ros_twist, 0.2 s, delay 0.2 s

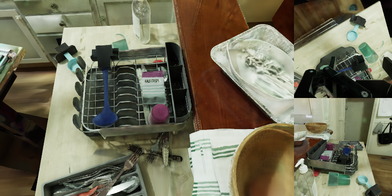R 310 141 425, 10 18 -98, 21 96 19, 84. Camera 816 -223 752, -10 45 -89, 97 22 0

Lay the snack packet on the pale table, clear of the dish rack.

twist: {linear: {x: 0.173, y: 0.017, z: -0.095}, angular: {x: -0.17, y: -0.16, z: 0.89}}
gripper: {position: 0.084}
